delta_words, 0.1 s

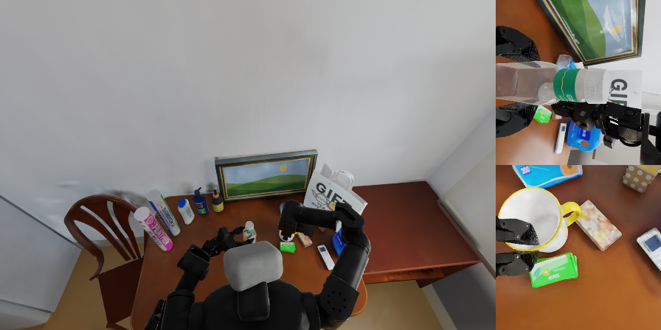R 181 1223 537, 4 99 12, -33 13 -94, 6. L -20 1106 500, 82 35 46, 49 0 -87, 50. Camera 1296, -2 74 67, 100 3 0

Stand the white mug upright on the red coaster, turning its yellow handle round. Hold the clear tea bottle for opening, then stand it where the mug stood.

R up 1 away 2 tipaway 0 close 6 L right 0 tipaway 0 close 40
